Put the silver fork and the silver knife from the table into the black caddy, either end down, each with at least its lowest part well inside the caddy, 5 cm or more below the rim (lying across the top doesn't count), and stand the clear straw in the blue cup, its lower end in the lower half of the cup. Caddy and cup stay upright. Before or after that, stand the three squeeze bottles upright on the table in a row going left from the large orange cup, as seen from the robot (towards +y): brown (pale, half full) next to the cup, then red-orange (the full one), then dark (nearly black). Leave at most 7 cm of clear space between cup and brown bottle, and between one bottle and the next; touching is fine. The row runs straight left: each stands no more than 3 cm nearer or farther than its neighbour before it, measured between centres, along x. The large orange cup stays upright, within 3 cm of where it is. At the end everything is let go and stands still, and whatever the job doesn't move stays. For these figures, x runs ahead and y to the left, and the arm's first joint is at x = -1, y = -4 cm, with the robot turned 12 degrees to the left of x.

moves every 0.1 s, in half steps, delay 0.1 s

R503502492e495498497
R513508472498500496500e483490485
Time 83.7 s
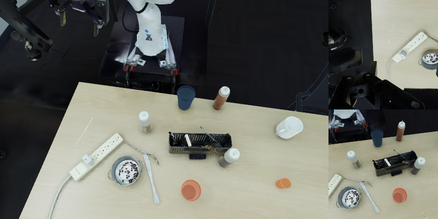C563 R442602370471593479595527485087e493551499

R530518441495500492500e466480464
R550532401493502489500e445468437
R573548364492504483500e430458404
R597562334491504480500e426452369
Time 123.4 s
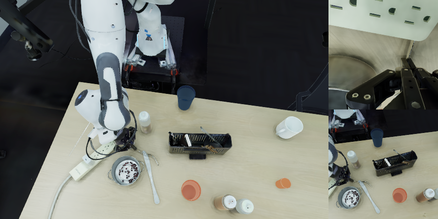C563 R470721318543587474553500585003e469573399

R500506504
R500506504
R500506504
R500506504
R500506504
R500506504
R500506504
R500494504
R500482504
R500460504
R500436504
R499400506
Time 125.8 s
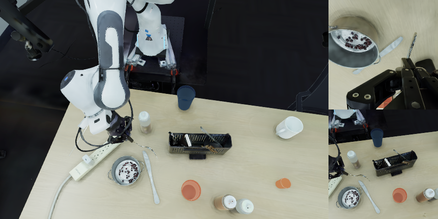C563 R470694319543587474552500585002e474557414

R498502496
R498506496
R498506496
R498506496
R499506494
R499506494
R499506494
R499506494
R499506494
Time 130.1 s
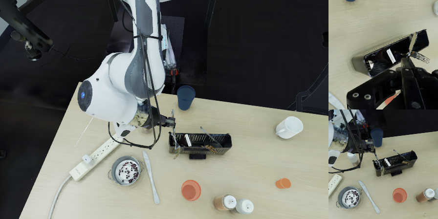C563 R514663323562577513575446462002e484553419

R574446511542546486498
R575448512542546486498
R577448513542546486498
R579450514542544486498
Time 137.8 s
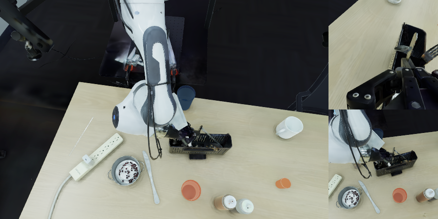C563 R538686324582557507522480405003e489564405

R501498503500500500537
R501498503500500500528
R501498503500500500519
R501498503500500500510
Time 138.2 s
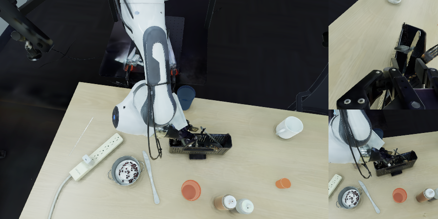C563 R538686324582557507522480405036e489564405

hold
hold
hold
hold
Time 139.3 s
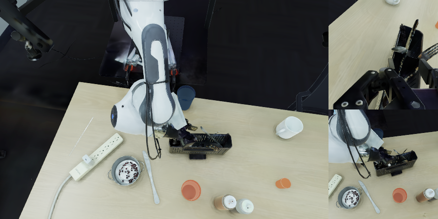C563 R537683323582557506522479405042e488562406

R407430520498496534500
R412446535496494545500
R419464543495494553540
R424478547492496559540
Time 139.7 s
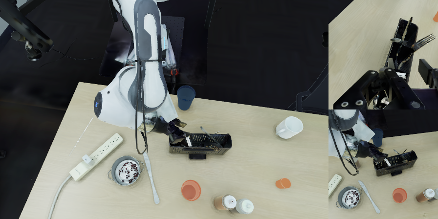C563 R524673323574568505527478406043e486556415

R423486548491496560537
R423490548491498560528
R418490548489498559519
R416492547489498559510
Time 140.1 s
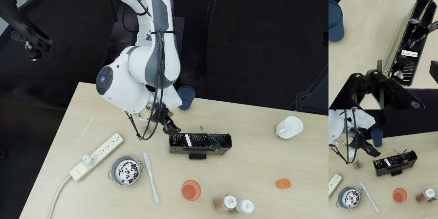C563 R514670329552585504535482408077e487549427

R415492546487498558500
R416492544487496558500
R418494545486496557500
R420494542486496557500
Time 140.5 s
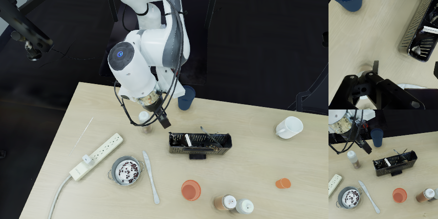C563 R502670335525597500542489410082e487545437

R443496531487498539500
R451498526488498535500
R454500521489498533500
R453502518489498536500
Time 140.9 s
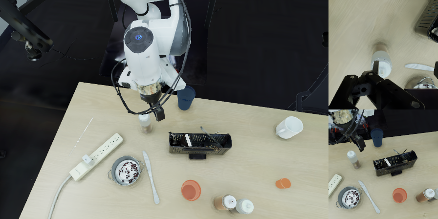C563 R494670340505600495546494411082e486543444

R465500511490500527500
R471502508491500522500
R473504505492500521500
R473506502492498521500
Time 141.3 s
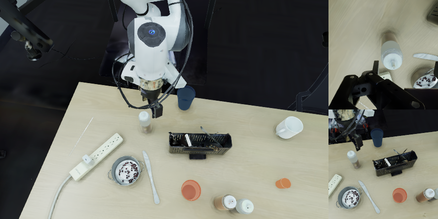C563 R489671343492599493547497412082e485542447

R477508500492498521500
R478508498491498518500
R478508498491498518500
R479506496492498516500
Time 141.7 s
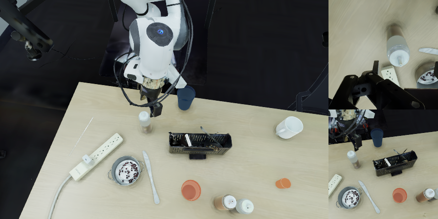C563 R487673345483598491548500412082e485542448

R483502494493498512500
R489500491495500508500
R490496489494500506500
R491496487495500504500
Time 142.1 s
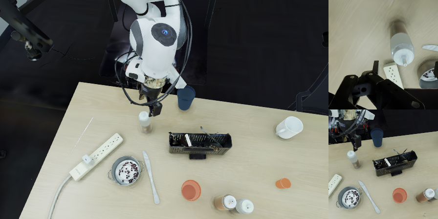C563 R485674346479597490548501412082e485542448

R491496487495498504500
R491496487495498504500
R495496490
R497498493
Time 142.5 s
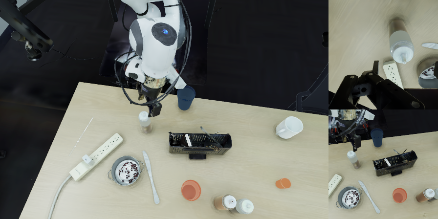C563 R485674345478597488548500413082e485542448

R499500497
R499500497
hold
hold
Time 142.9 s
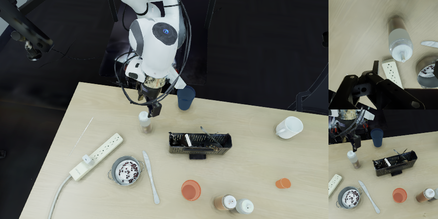C563 R484674344478597487549500413082e486542447

R498530496
R494560494
R493564496
R492584495
R492594490
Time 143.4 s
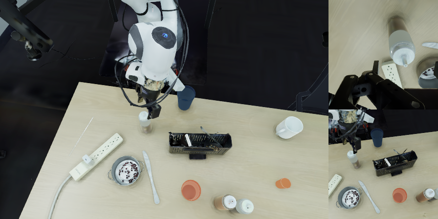C563 R484679344477596486549499413082e486543444

R489602488
R490586489
R490564486
R489542484
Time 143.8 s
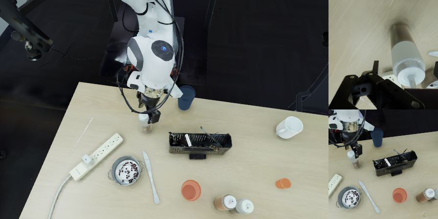C563 R483691345478597487549499413082e486546434

R490522482
R492510483
R492504486
R493502489
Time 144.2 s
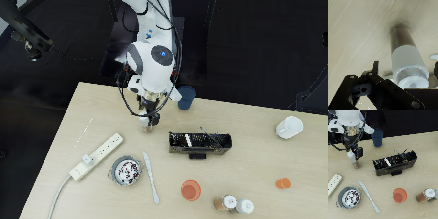C563 R483694344478597487549499413082e486547430

R492502490501502503460
R492504490502502501460
R492504490502502501460
R492504490502500501460
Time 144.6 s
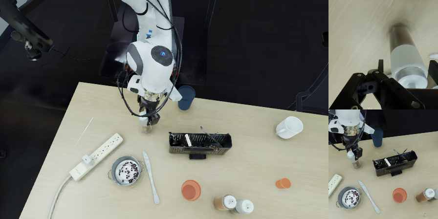C563 R483694344478597487549499413064e486547430

R493504493502500501460
R493504493502500501460
R496506495502500501460
R498506496502500501460
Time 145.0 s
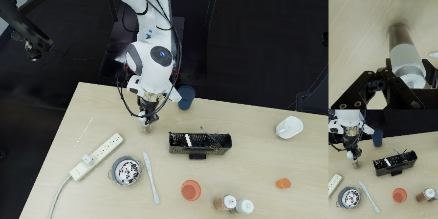C563 R482693343478597487548499412049e486547430

R500506500
R502504501
R501504503
R501504503
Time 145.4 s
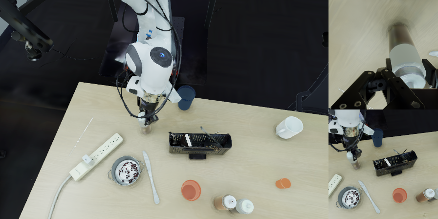C563 R482694342478597487548499412049e487548429

R501490503
R501476503
R500446504
R501414506
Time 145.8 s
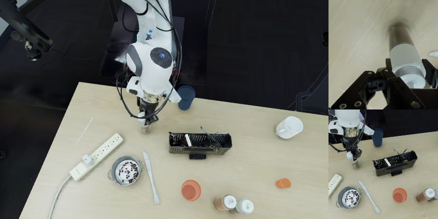C563 R482693342478597488548500413049e487547430

R502416504
R506426506
R505446510
R506462513
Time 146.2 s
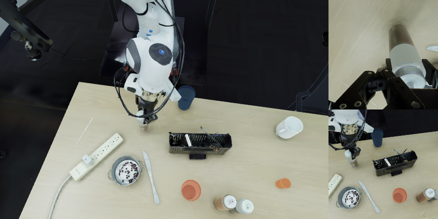C563 R481687341477597488548501412049e486546434

R508470514
R508472514
R506472513
R502476508
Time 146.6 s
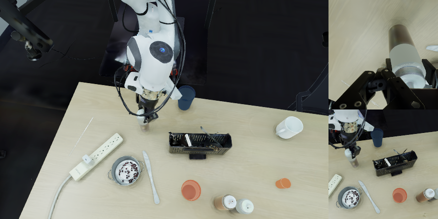C563 R482686342477597489548501412049e486545436

R499482506
R496490502
R496498500
R498504496
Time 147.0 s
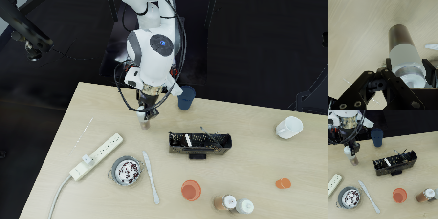C563 R482682343478597487548500413049e486544440

R500506496
R500506496
R501506494
R500506496
R500506496
R500506496
R501506494
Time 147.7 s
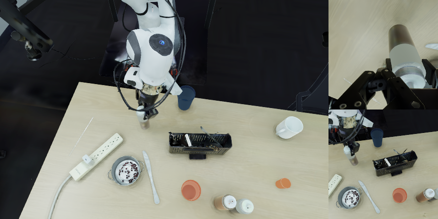C563 R482682344478597487548500412049e486544440

R501504494
R501502491
R501500491
R501498494
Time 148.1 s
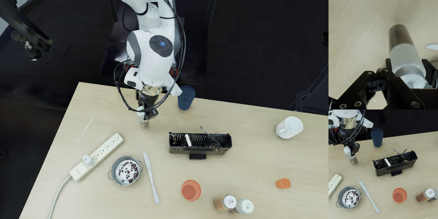C563 R482683344477597488548500412049e486544439

hold
hold
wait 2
R506470494500488500490
R509442489500476500490
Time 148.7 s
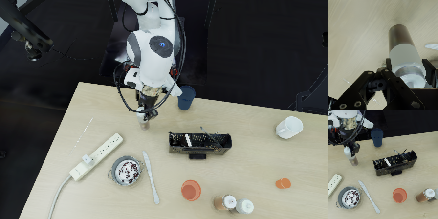C563 R482683343478597488549500413049e486544439

R525408471500462500490
R536382461499452502490
R552376447501448503490
R564382439501444503490
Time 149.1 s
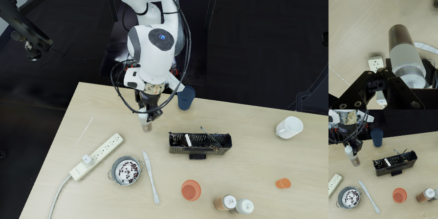C563 R486673336481597483564499423049e486543443

R567406438502448504490
R561426439503452502490
R555444442505458503490
R553456439505460503490
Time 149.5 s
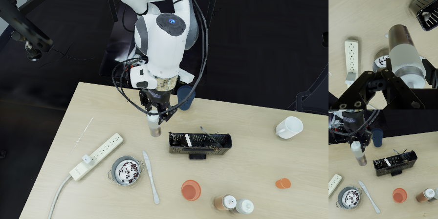C563 R496658326486596477581498442049e487543445

R553464434505462503490
R555470431505462503490
R557474427505462503490
R559478424505460503490
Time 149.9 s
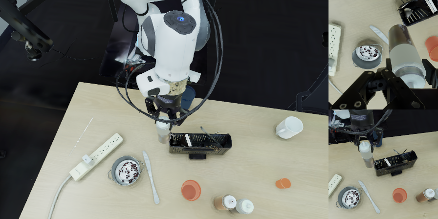C563 R504652317491596474591498459049e489544441

R559480424505462503490
R560482422505462503490
R561486421504462505490
R561488421504462505490
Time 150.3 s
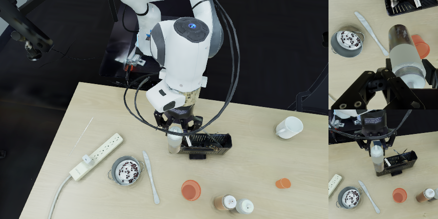C563 R514648307495596473597498477049e491546433

R563492419503462502490
R563496419503460502490
R561498418503460502490
R561506418503460502490
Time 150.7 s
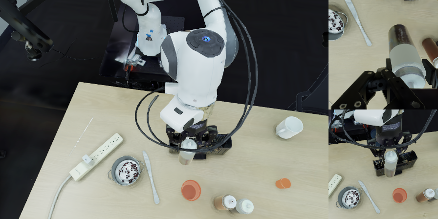C563 R523647296500596473600499496049e494551424

R560512415503462502490
R559516417502462504490
R557526416502462504490
R556532417503460502490
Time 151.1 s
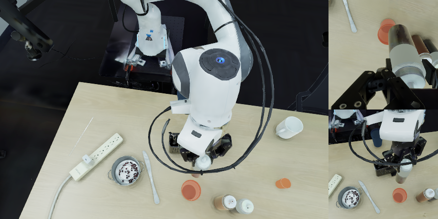C563 R533649285505596473599499516049e497557414

R555538419503462502490
R550550423503462502490
R546560427502460501490
R544566433502460501490
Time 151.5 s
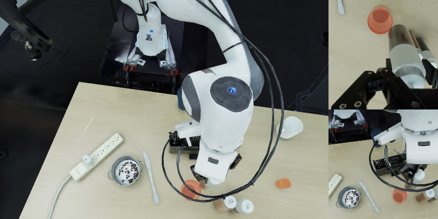C563 R541655276509596475594500534049e499567403

R534576446502460501490
R528584456502460501490
R522586464502462501490
R514588474502470501490
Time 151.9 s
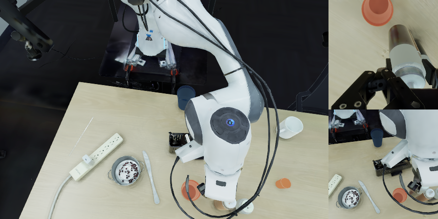C563 R546667269514597478585500552049e500578395

R510586480500478500490
R508580484497484501490
R508556486497488501490
R509546489497492501490
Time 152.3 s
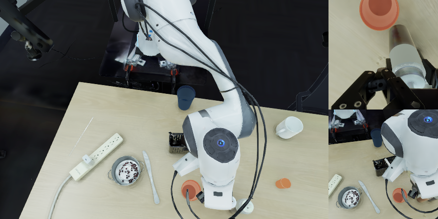C563 R546681268516597481579499561049e500586390

R508538491
R506534490
R506532490
R505526492
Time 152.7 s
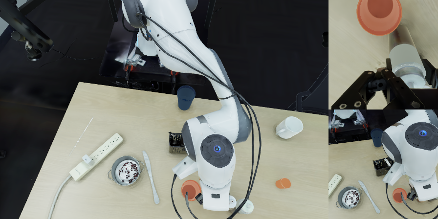C563 R547688267516597482578499562049e501590388

R505520492
R505516492
R505516492
R505514492
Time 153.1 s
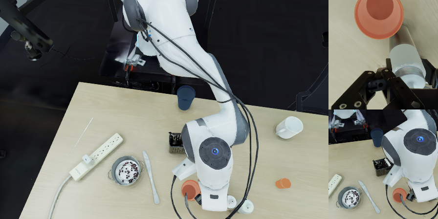C563 R547692267517597482578498562049e501592387

R504514493
R504512493
R504508493
R504508493
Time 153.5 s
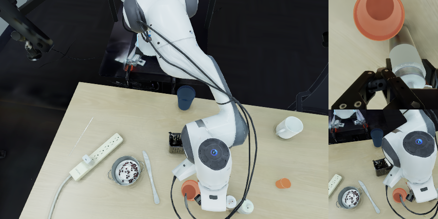C563 R547693267517597481578498562049e501593387

R504508493
R504508493
R505508496
R505508496
R505508496
R504506498
R501506498
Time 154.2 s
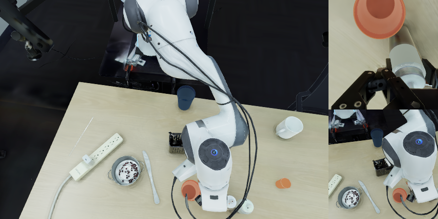C563 R547693266517597481578499563049e501593387

R500506500
R497506501
R497506501
R497506501
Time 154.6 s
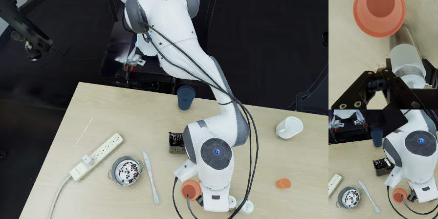C563 R548693266516597480577500563049e502594387

R497506501
R497506501
R497506501
R497506501
R497506501500500500523
R497506501500500500523
R497506501500500500523
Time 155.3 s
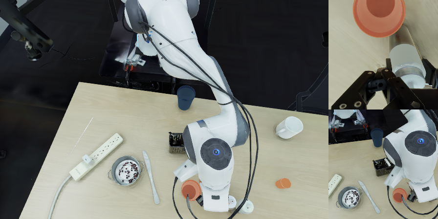C563 R548694266516597480578500563052e502594387

R497502501500500500517
R501488498500500500508
R503478499
R503478499
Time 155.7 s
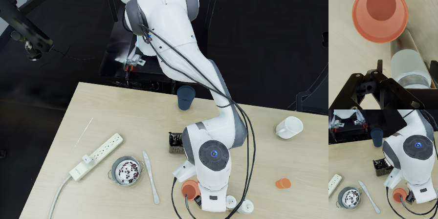C563 R547696266516597480578500563072e502595386

R501486506
R499490509
R498494511
R497496512
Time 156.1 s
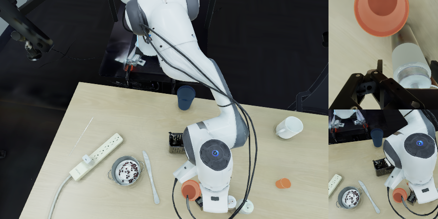C563 R548695265517596479578500563072e502595386

R498498511
R495466511
R493436515
R473408521503504502500
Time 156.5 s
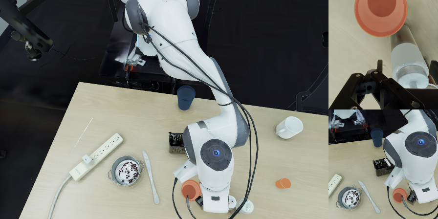C563 R548692266516597480578500563072e502593387

R451394529508508503500
R424428535511514505500
R407470536515518507500
R398508538515520507500
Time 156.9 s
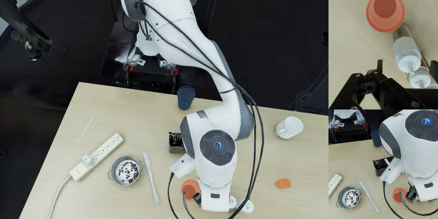C563 R542678268514597483579499561072e500585390

R424524528511518505500
R427532525511518505460
R427534525513520506460
R419534527513520506463
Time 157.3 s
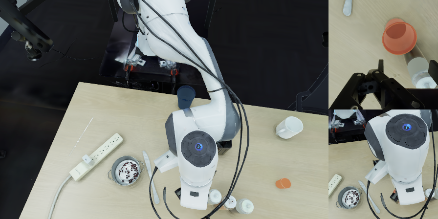C563 R529681272510599488583498555064e497582391

R435526521510518506473
R433528520510518506483
R431530520511518505492
R421536521513520506500
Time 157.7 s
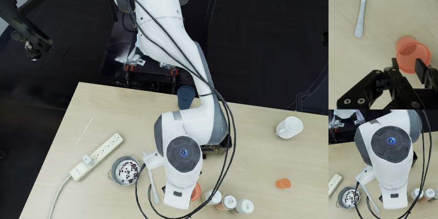C563 R518685275505600494587498549032e495582391

R437532515510518504500
R435538514508518505500
R436546512510520506500
R433552512512520507500
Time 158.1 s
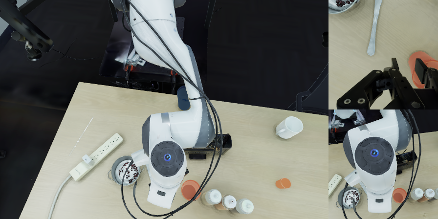C563 R507689278502600500590498543032e493582391

R444548507508518505500
R452550501507516504500
R462550497507514504500
R468548494505514503500
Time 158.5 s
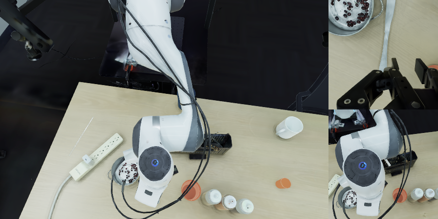C563 R498694281499600505593499537032e491584390

R473544490505512503500
R478540486503512502500
R483534485503510502500
R485532483502510501500
